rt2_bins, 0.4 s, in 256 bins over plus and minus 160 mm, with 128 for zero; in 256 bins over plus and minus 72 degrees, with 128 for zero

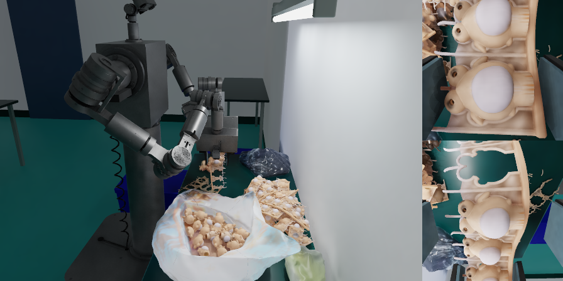R 322 -68 212, -2 36 -93, -100 -2 2, 73. L 324 16 214, 3 -21 -98, -100 1 -3, 56. Camera 418 -1214 715, -10 93 -34, 99 10 0

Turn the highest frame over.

0 128 134 115 128 128 127 28 128 128 128 128 128 128 206
